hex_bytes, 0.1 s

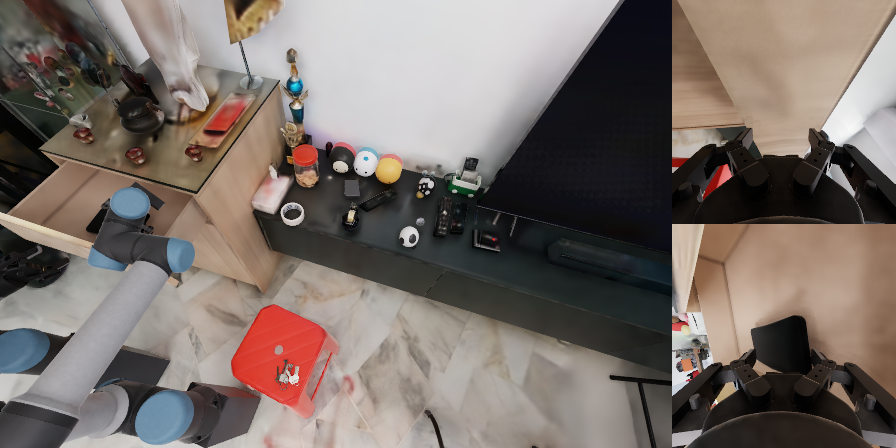R -653 754 474, -60 75 28, 68 66 -32, 85. L -850 776 369, 80 -7 59, -3 -100 -8, 85. Camera 1122, 0 85 53, 100 0 0

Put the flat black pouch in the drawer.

80183B7C8800800800015800800800800800800003
